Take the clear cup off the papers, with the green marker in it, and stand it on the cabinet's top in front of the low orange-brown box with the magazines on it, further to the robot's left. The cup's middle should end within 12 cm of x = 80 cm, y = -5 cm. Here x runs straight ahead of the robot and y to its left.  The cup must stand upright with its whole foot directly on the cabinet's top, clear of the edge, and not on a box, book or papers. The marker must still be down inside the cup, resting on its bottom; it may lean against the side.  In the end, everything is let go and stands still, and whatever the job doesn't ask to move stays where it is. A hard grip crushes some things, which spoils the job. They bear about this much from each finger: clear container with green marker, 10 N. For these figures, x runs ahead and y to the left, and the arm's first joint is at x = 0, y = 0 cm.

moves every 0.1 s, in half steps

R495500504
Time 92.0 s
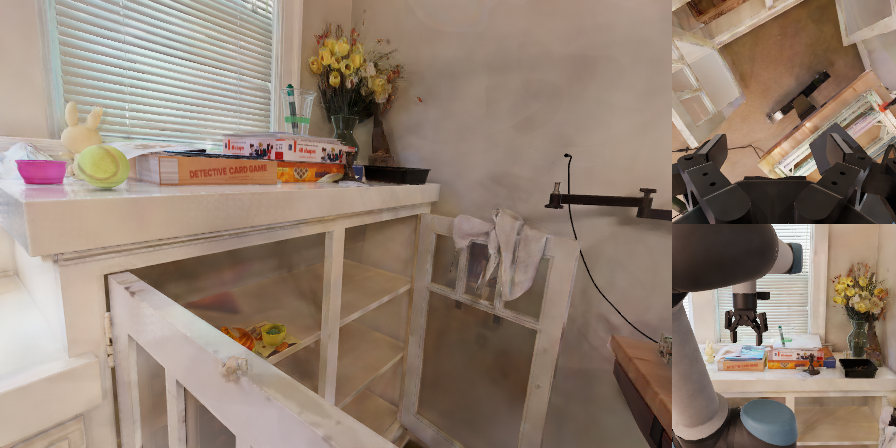C511 R563444352501600500592499540085

R486502514503498503500
R471504530505494509500
R450508550509490516500
R432510571514486522500
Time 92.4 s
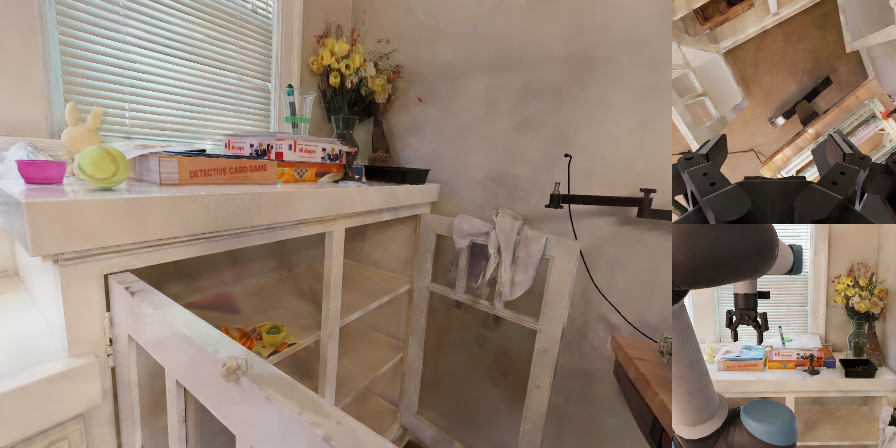C511 R560444356497600502591502542085

R414514591518482527500
R402514607522480532500
R393514622526476533500
R387514633530474535500
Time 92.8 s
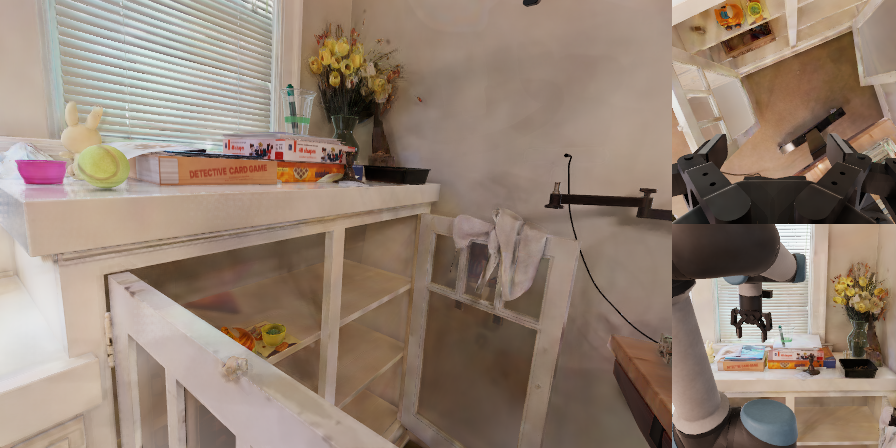C511 R548445368484598510586509550085

R386512641534472537500
R389508644538470539500
R393504643541468536500
R400502639544468536500
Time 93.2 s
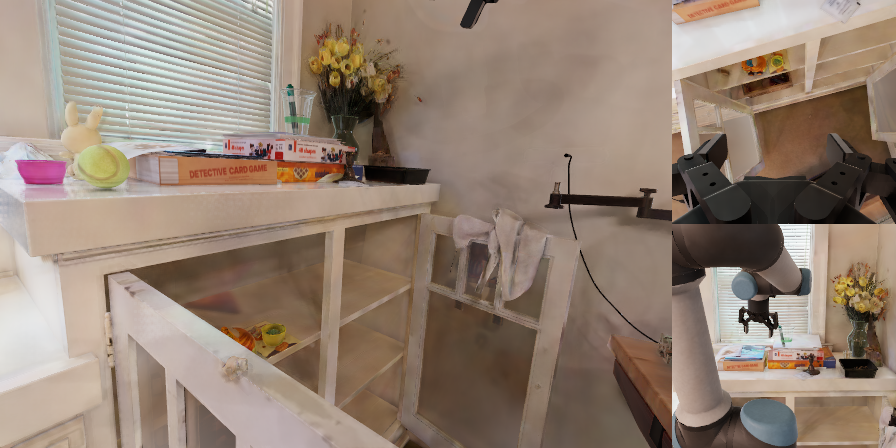C511 R534446385467592522578513561085

R409498634546468532500
R420496625547470531500
R431496613546472527500
R442494599543474523500
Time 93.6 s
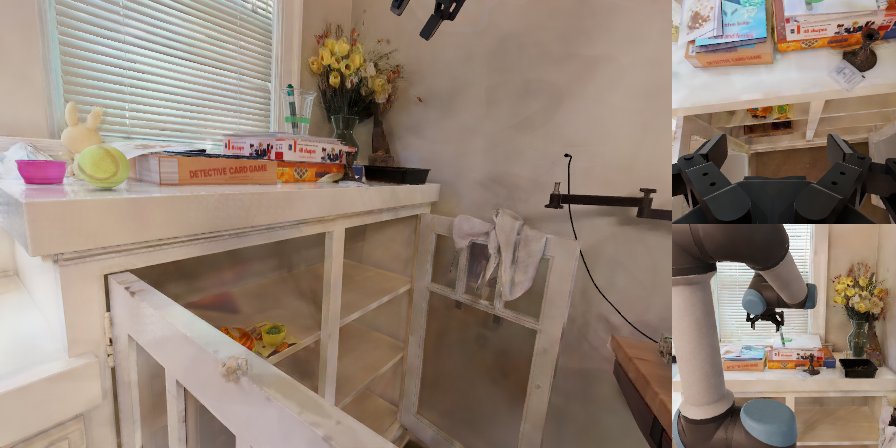C511 R524444401452581533567510573085

R453494584541476520500
R464496569536480514500
R473498555529484512500
R483500538522488508500
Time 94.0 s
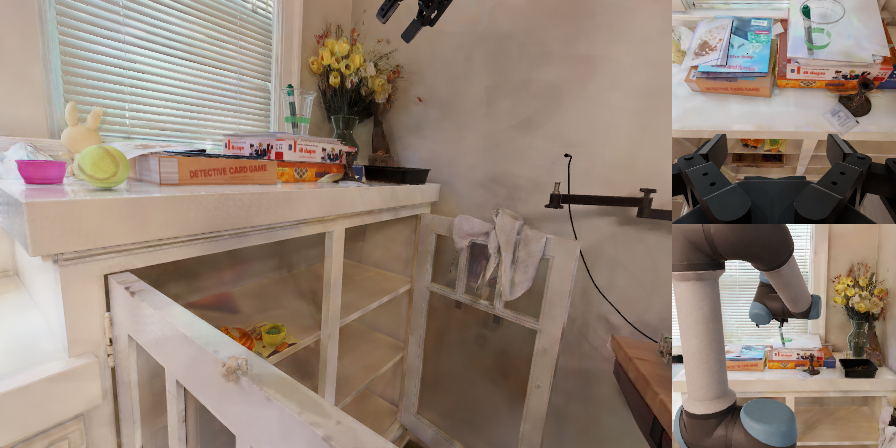C511 R519443410443571541560503580085

R491504523512494505500
R496506514507496502500
R500508506
R501508502
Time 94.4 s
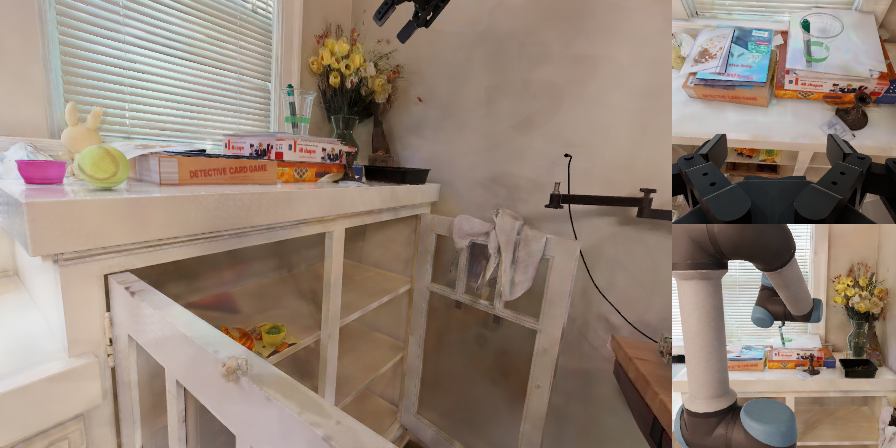C511 R518442412440568543558500581085

R503508500
R502508499
R502506499
hold
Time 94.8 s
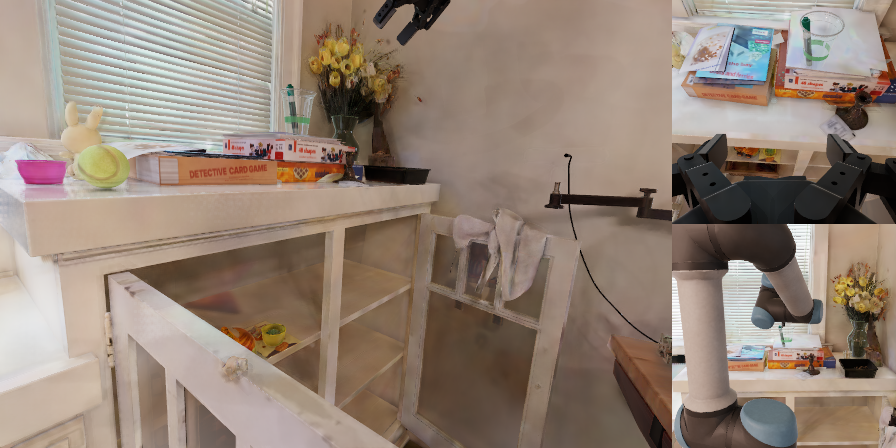C511 R518443412441568542558500581085

hold
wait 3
R497498505
R485498523505502503500
R470496549510504505500
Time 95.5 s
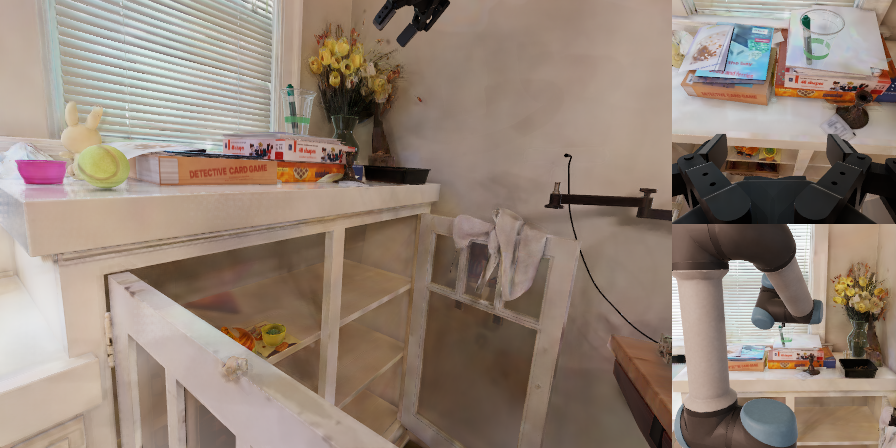C511 R517444413441568543558500581085

R451496578516508510500
R430498606521510516500
R413504629527514519500
R397512645531516524500
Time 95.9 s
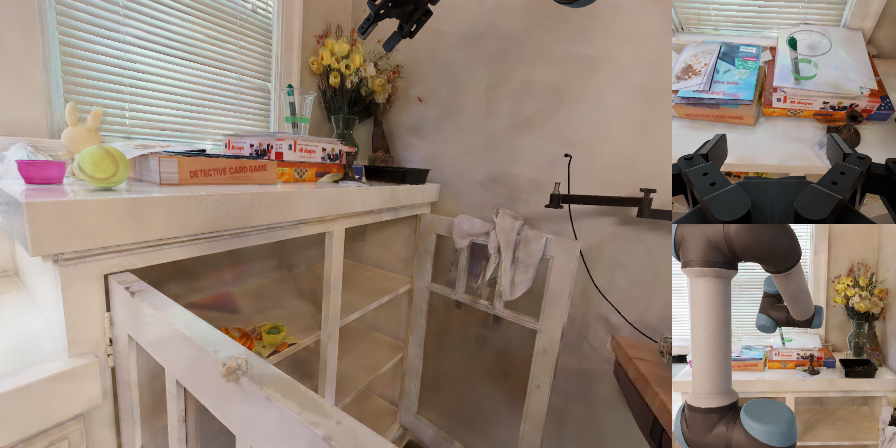C511 R510444424439562550562497579085

R388526653535518528500
R384540654536518533500
R384556645538518536500
R388572631537518537500
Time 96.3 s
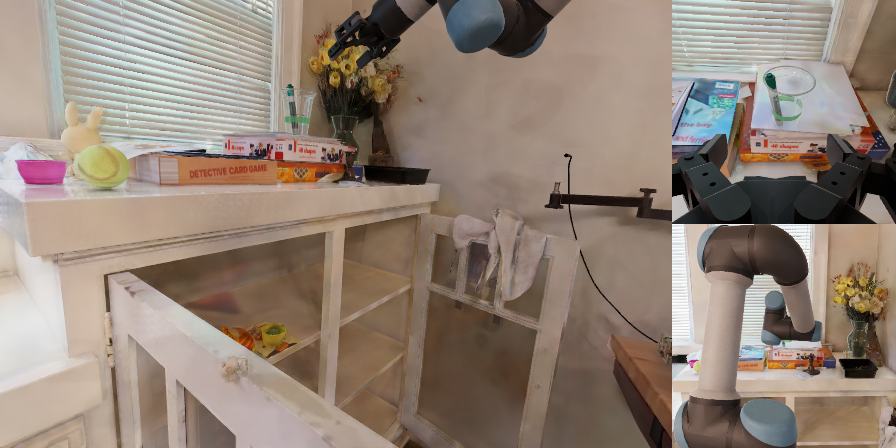C511 R497449443437546563568494573085

R398586612536518540500
R410596592534518540500
R426602571531516539500
R440602550527514538500
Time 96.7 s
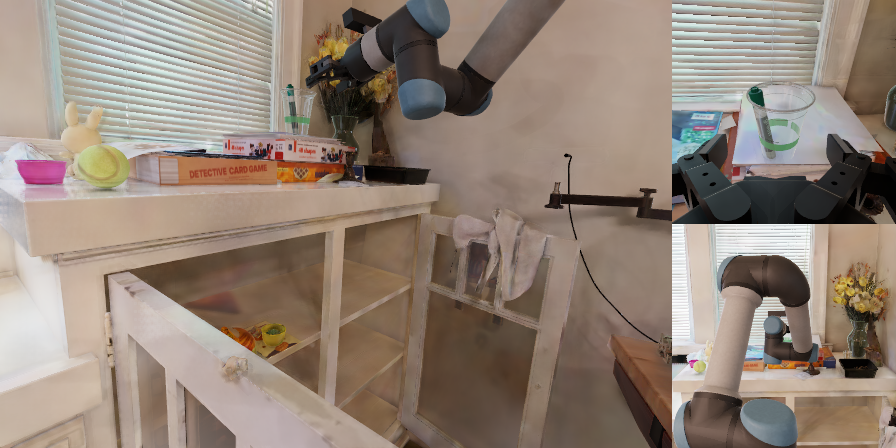C511 R486460455436526573574495567085

R456596532524512535500
R469582519519508529500
R479562510515506521500
R487540503509504514500
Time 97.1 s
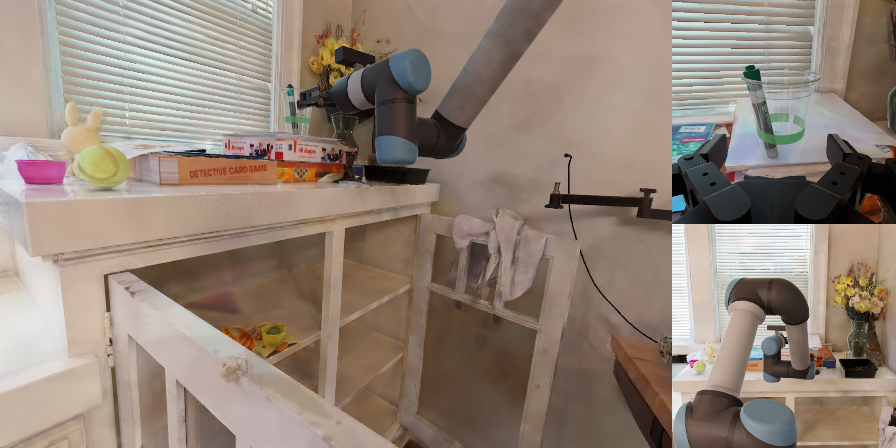C511 R482470459437512577577499563085

R491522502506502508500
R494510500
R494504500
R496500498
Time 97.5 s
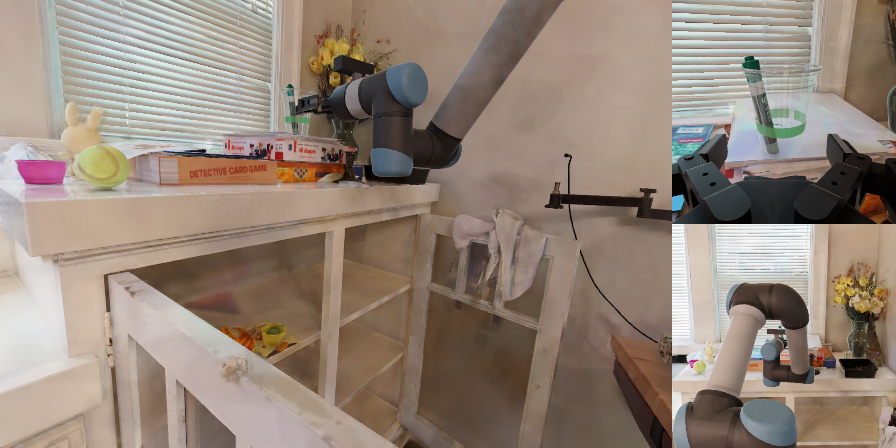C511 R482472459438510578578500563085

R496498498
R496498498
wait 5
R495500510
R488502520
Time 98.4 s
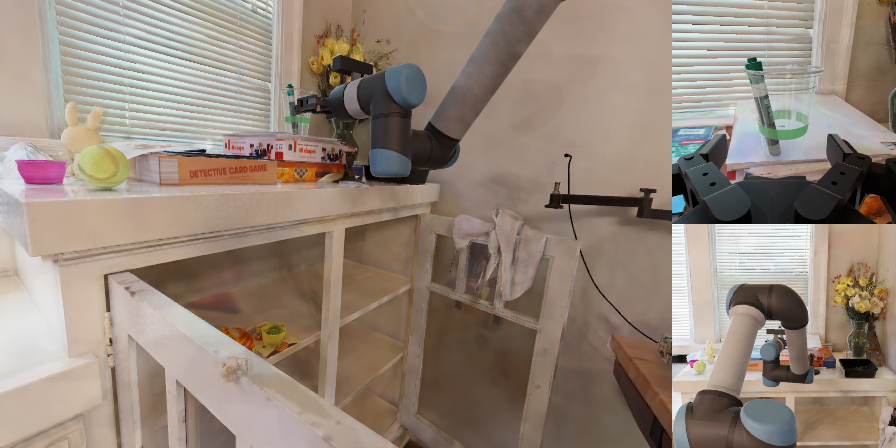C511 R481472459437509577578500563085

R481502530
R479504537
R477504541
R475504542
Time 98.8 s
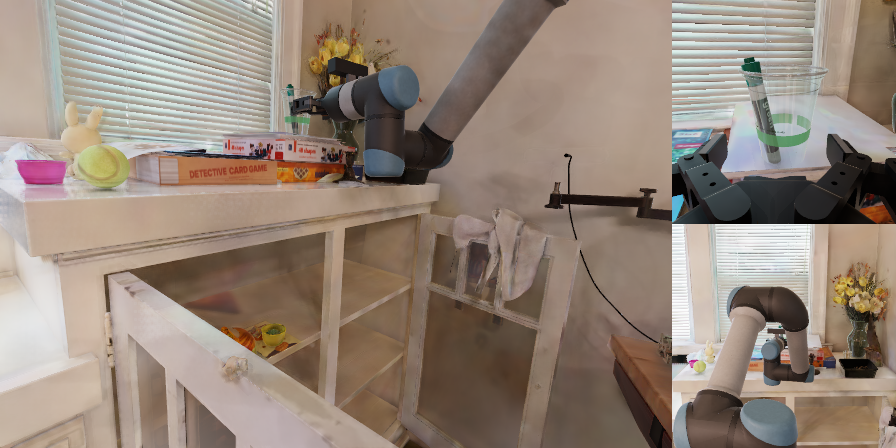C511 R478472462437509577578500563085

R477504541
R477506541
R475506542
R474506540
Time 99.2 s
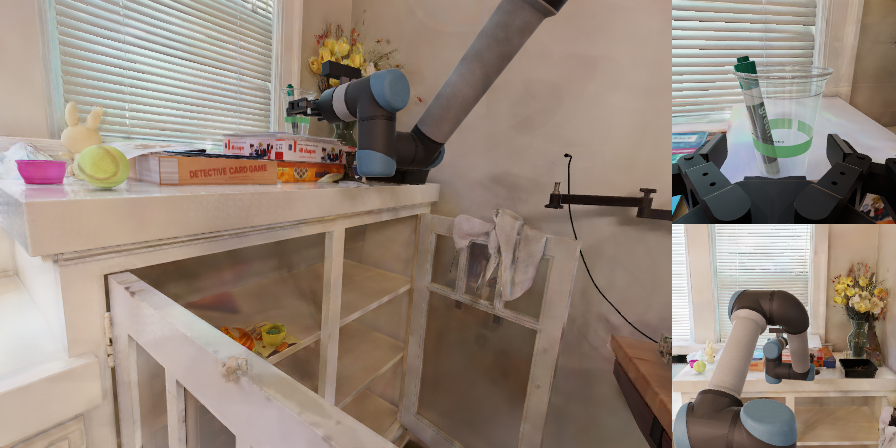C511 R475473467437509577578500563085

R472506542
R472506542
R472506542
R472506542
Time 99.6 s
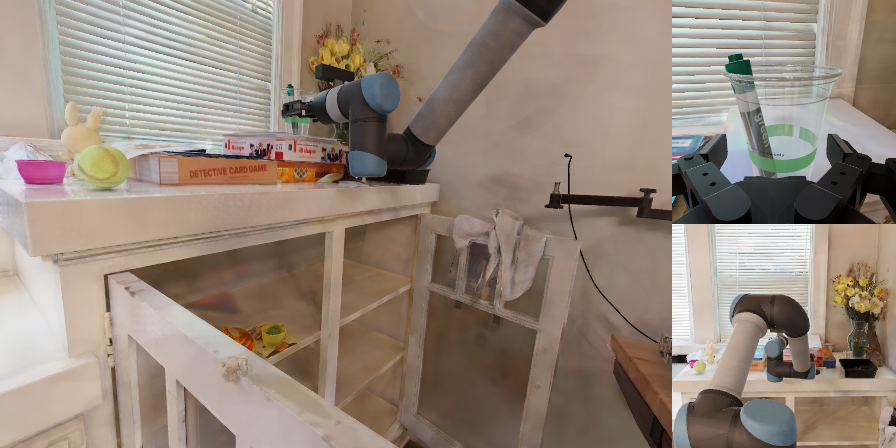C511 R471473472437509577578500563085

R474506538
R479506534
R482504531
R485504526
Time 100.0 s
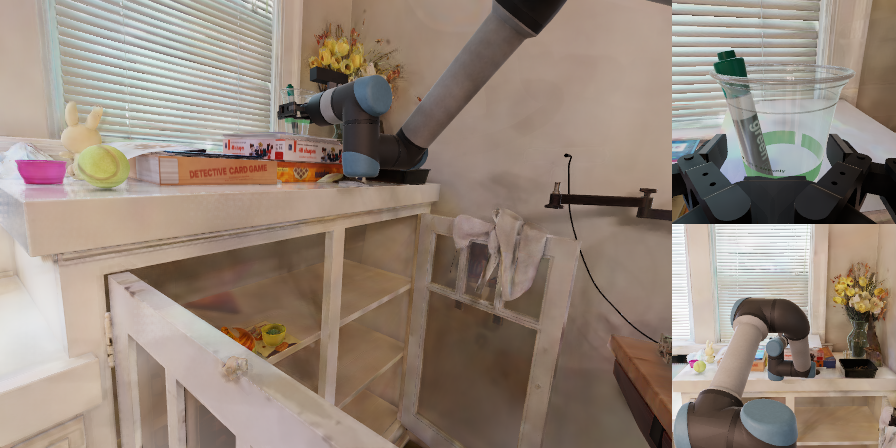C511 R468474475437509577578500563085

R488504520
R494504515500500500492
R498502510500500500492
R501502507500500500492
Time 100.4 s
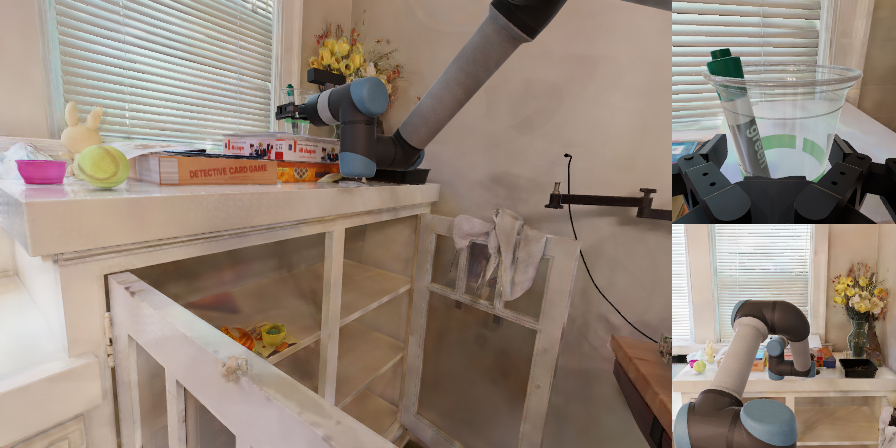C511 R467474477437509577578500563082

R501502504
R501502504
R501502504
R503502503
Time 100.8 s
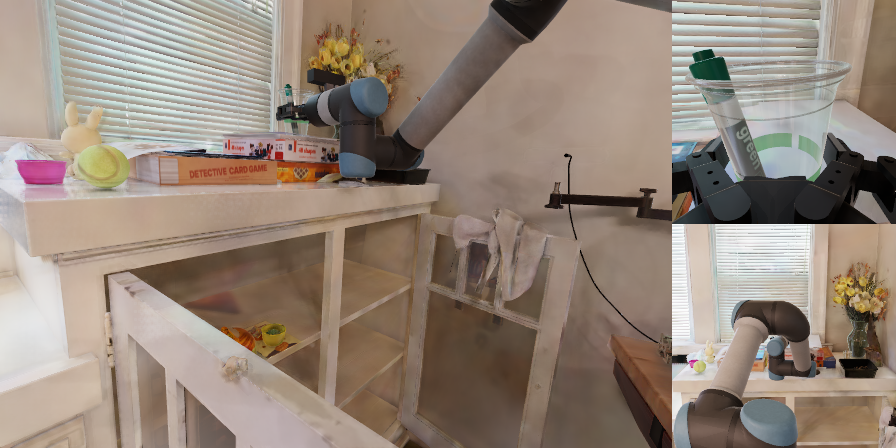C511 R467474477437509577578500563077

hold
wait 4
R499488498
R499478498
R499466498
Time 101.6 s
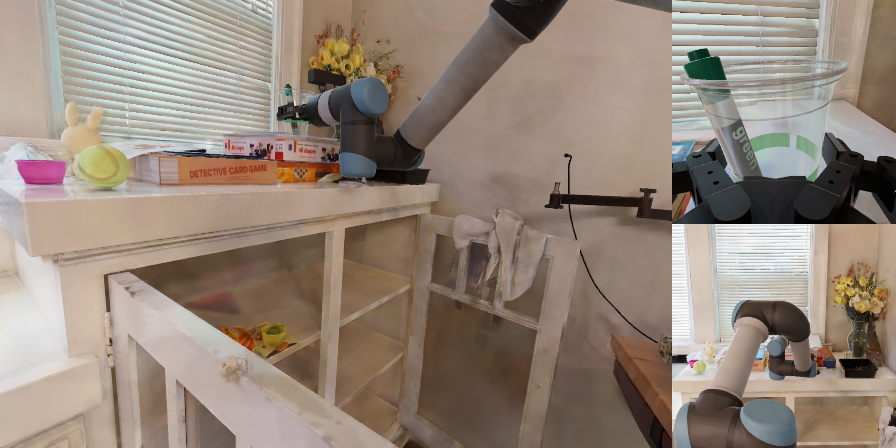C511 R467474478437509577578500563077

R499452498
R499432498
R499414498
R500404497
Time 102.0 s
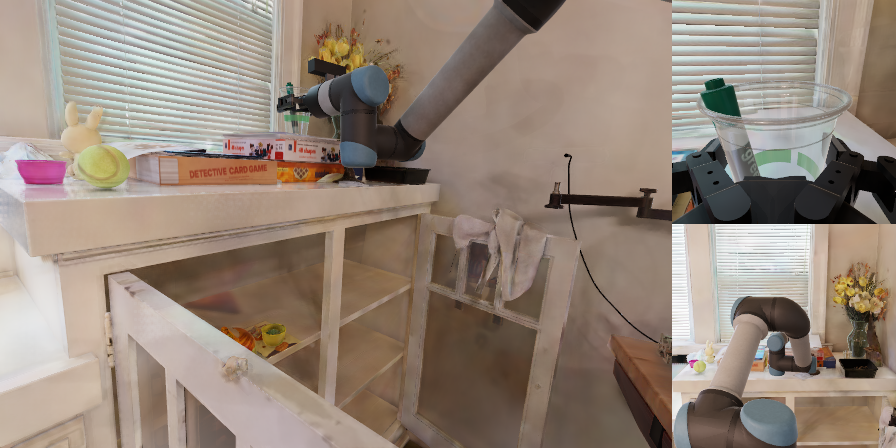C511 R467468478437509577578500563077

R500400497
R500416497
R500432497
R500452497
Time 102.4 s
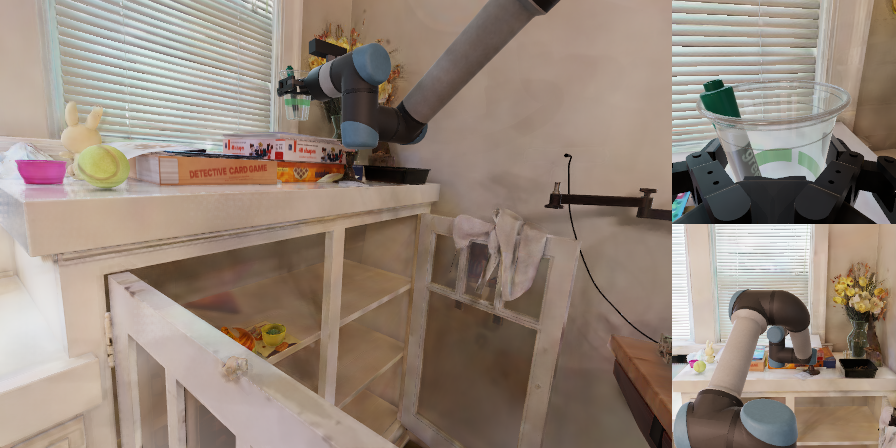C511 R467459478437509577578500563077

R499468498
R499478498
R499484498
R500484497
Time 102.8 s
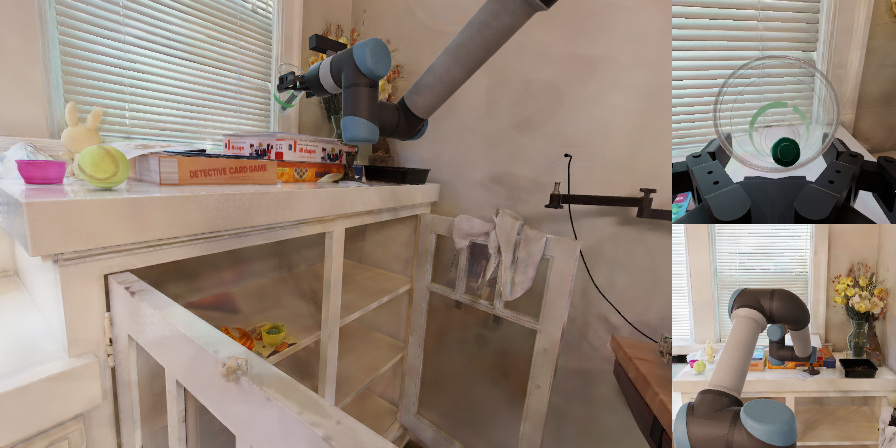C511 R467457478437509577578500563077

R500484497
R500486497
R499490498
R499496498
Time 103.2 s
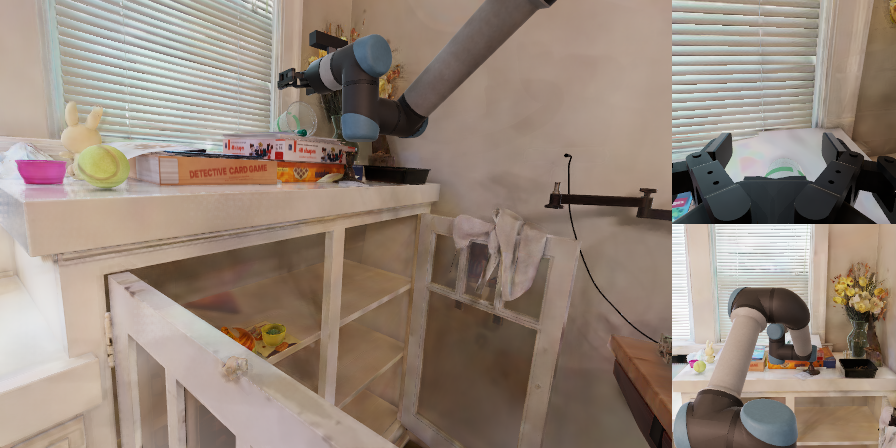C511 R467455478437509577578500563077

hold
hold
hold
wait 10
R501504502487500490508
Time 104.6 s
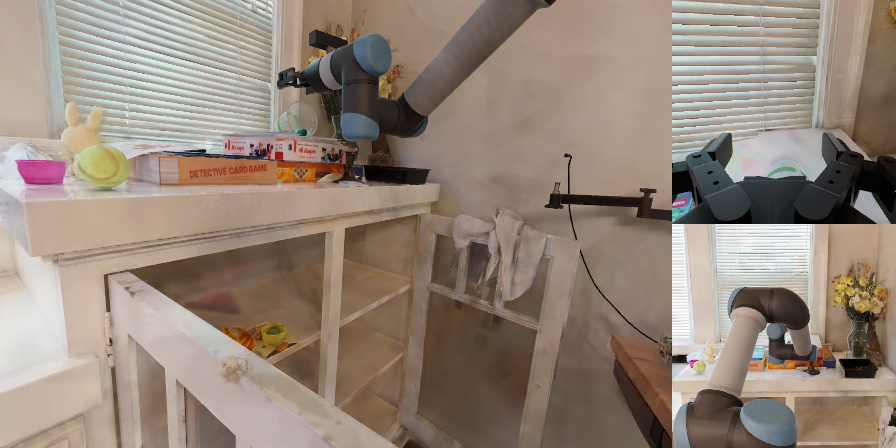C511 R467455478437509577578500563077

R503504503475500479508
R504502502464500470508
R506500500457500465508
R508498501453500464500
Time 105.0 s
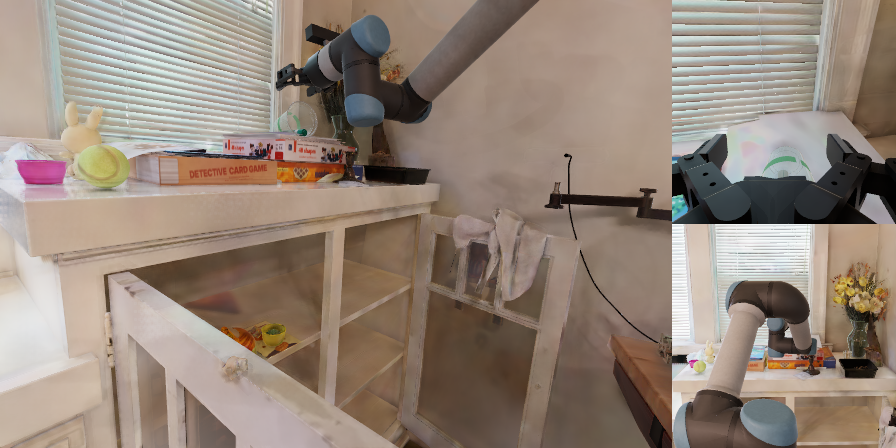C511 R467456478439525575578500563085

R510496499451500460500
R510496499451500460500
R510494499451500460500
R511490501451500460500
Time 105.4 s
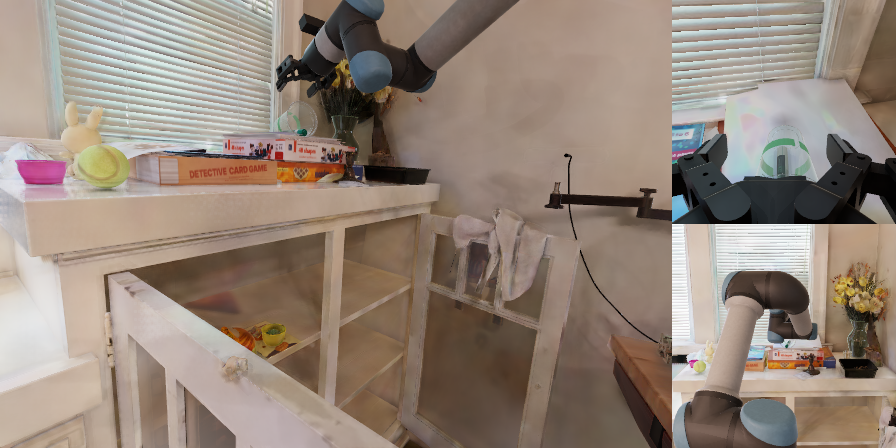C511 R467458478445550567577500563085

R511488501451500460500
R513488500451500460500
R513486500452498459500
R512486498452498459500
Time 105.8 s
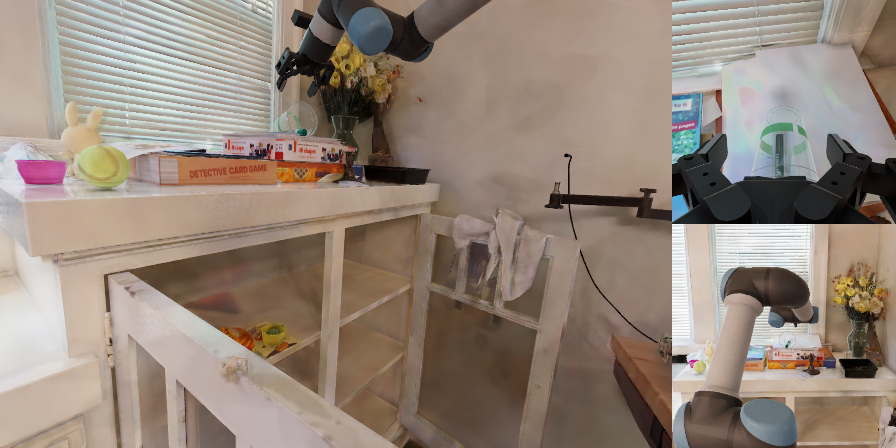C511 R468458478456571554577500564085

R512486498452498459500
R512490498451500460500
R513494500449500459500
R513496500449500459500
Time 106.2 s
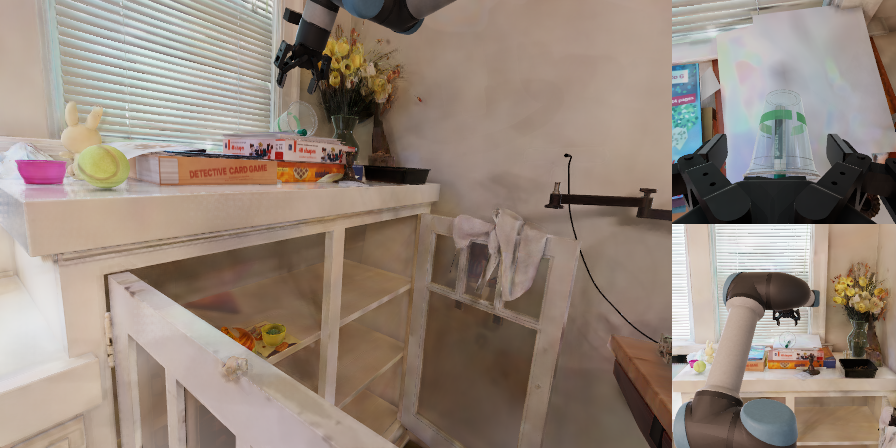C511 R468457478469587537577500564085

R513496500449500459500
R512496498463500469500
R512498498473500478500
R510498497485500489500
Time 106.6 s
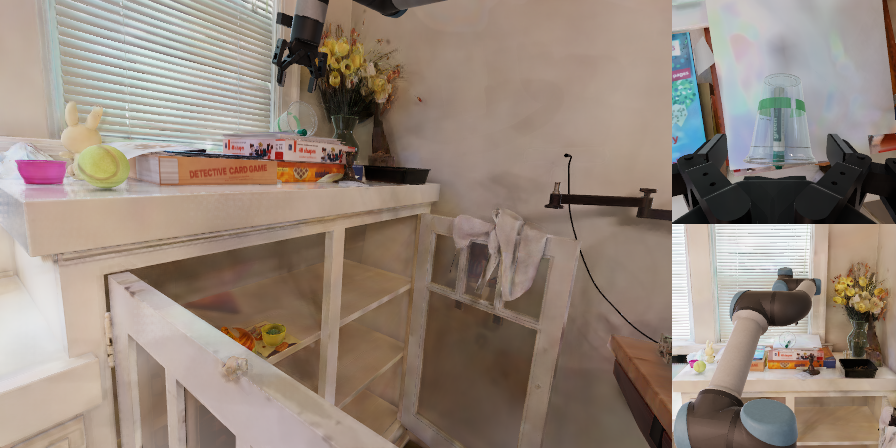C511 R469457478482596522576500564085

R509500498492500494500
R506500500
R504500502
R504500502
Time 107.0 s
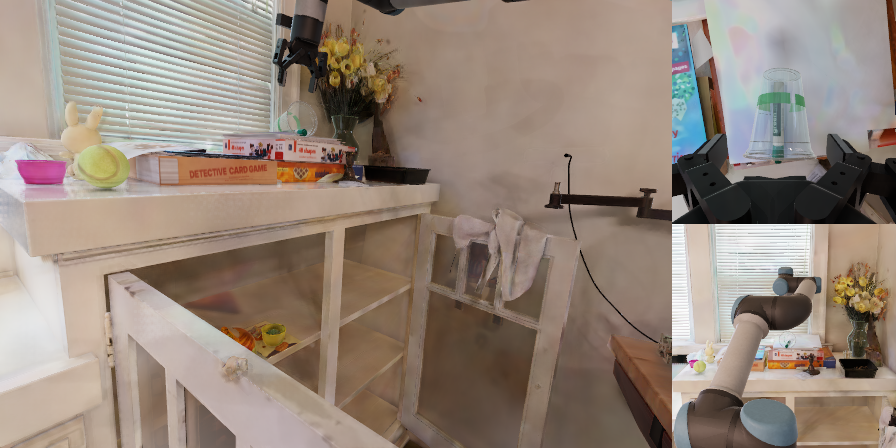C511 R470457478484597519576500565085

hold
hold
hold
hold
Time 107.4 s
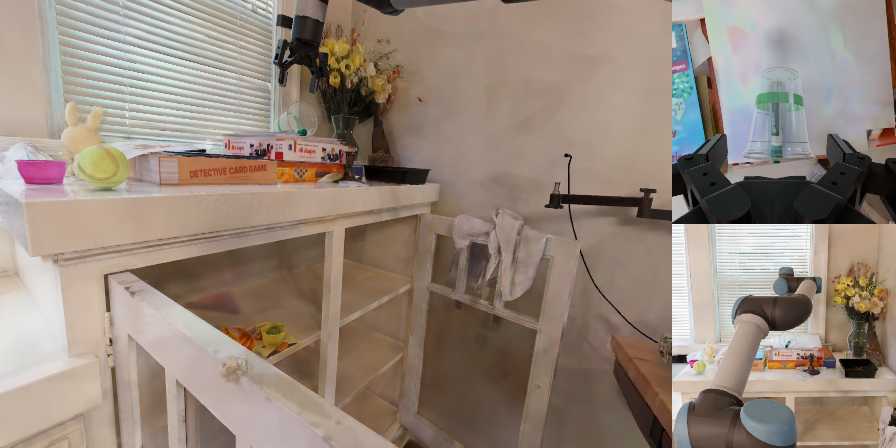C511 R470457478484597519576500564085

hold
R500496500
R500494500
R500492500
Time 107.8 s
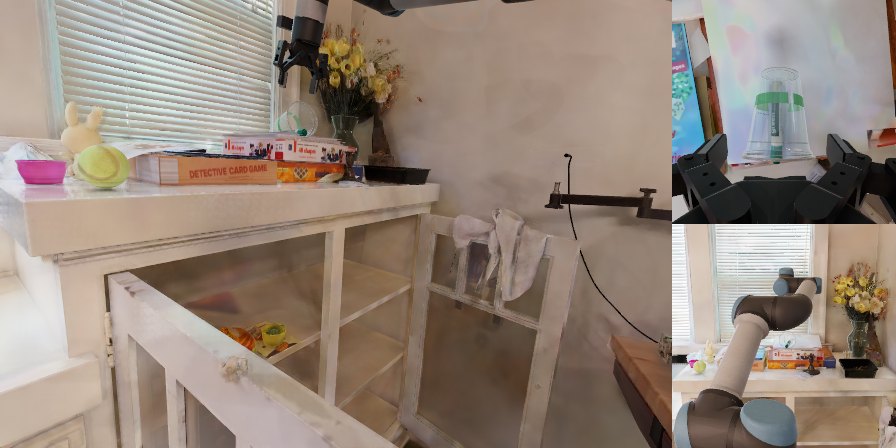C511 R470457478484597519576500564085

R499494498
R499494498
R500496500
hold
hold
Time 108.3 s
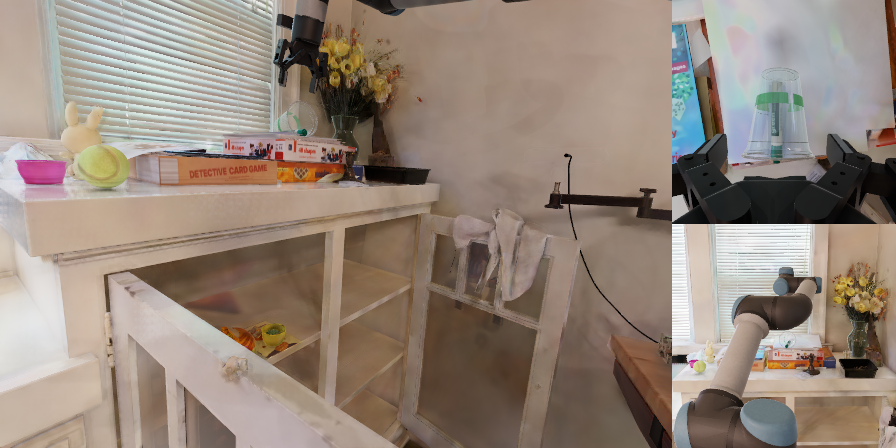C511 R470457478484597519576500564085

hold
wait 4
R497514503
R494524505
R492536509500502500500
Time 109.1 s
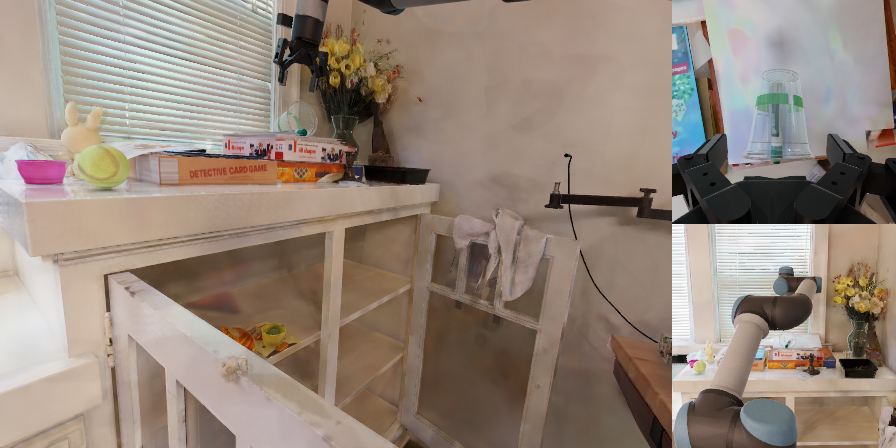C511 R470457478483597520576500564085

R491548511
R489556512
R489560512
R489562512499504498500
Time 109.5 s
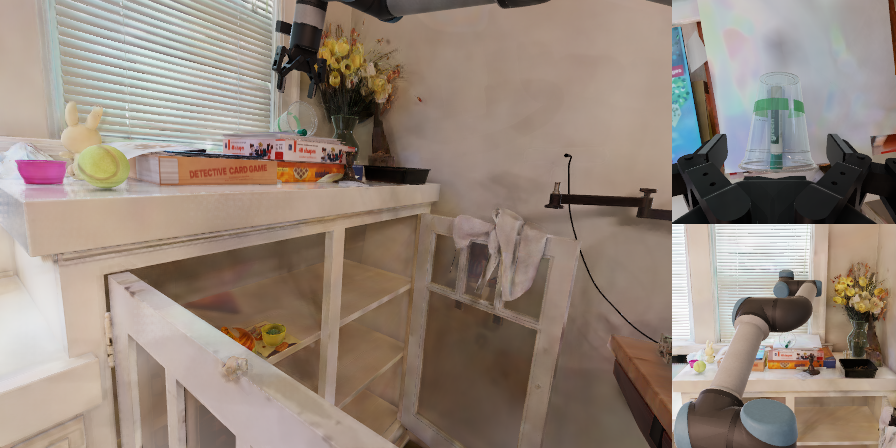C511 R469461480483596520577500564085

R488562510
R489560509
R489558509
R491552508
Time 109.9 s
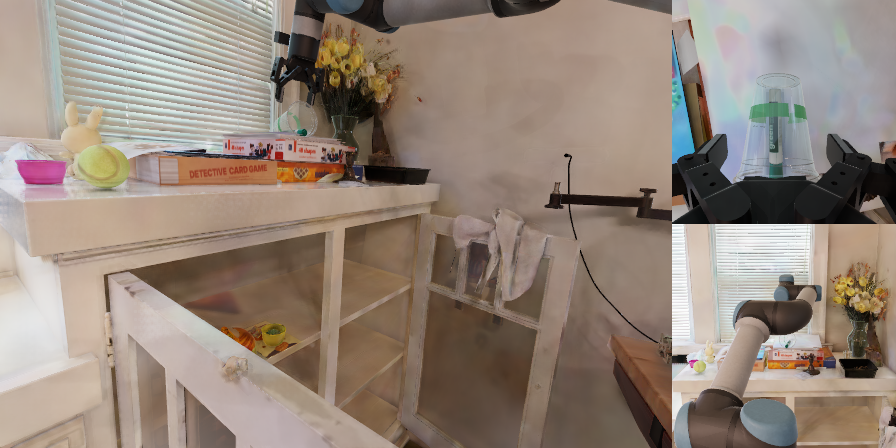C511 R468466481484597520578500563085

R491550505
R491546505
R493544504
R493542504
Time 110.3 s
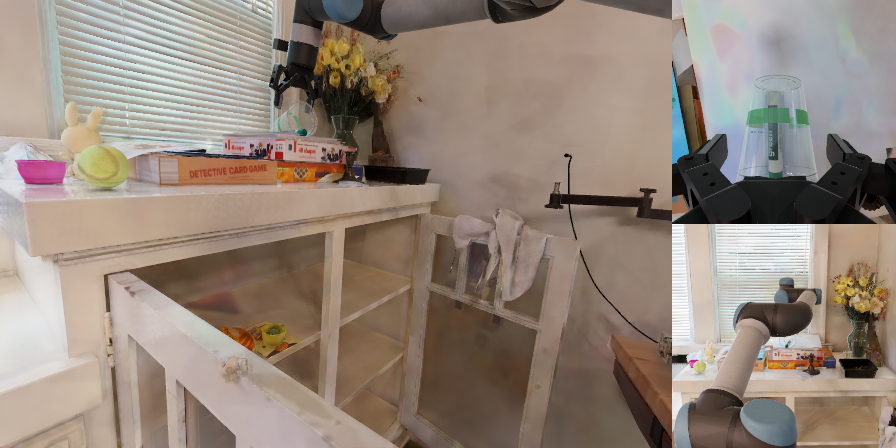C511 R467470482483596520578500563085

R494540502
R494538502
R496536501
R496534501
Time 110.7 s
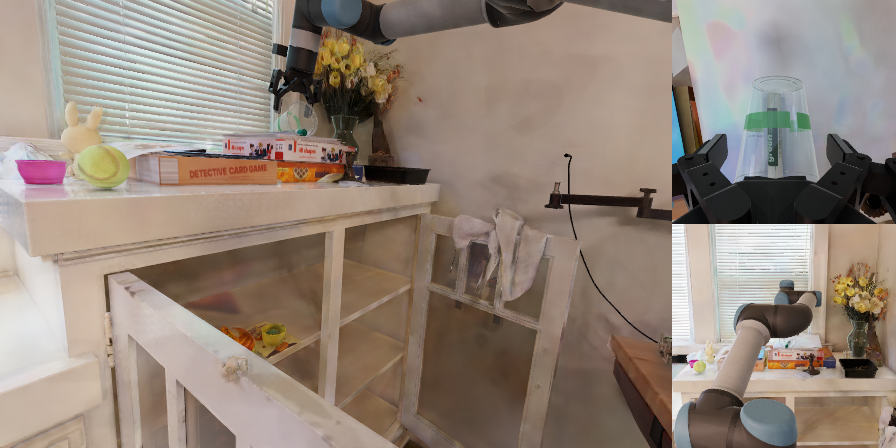C511 R466473483483596520578500563085

R496532501
R497528500
R496528498
R496526498
